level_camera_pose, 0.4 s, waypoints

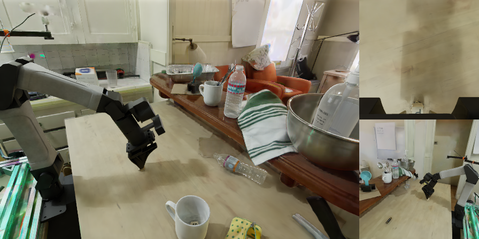R -131 454 514, 41 91 10, 24 -1 -97, 37. Camera 488, 1 47 88, 100 -3 0
R467613379541591510524499403037

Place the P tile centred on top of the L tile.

R468608379548587512524500403034
